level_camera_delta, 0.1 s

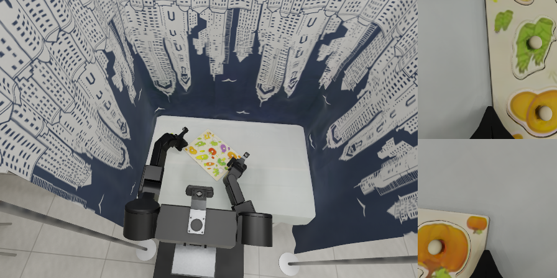R 196 1281 561, 23 72 66, 79 26 -56, 0. L -124 1281 674, 54 81 23, 65 -22 -73, 0. Camera 1294, 1 87 49, 100 -1 0

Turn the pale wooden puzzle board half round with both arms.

R502500505500497499500 L504505489499499498500
